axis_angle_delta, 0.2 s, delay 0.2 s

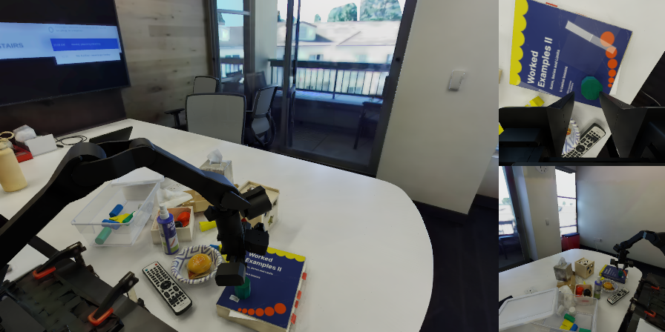R 399 -273 109, 7 -13 -99, -92 -39 -1, 39. Camera -10 -533 640, 79 44 -43, 48 -87 -1

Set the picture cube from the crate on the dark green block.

position: 7.4 10.6 2.2; rotation: 0.45 -0.42 -0.78 3.6; gripper: 3.8
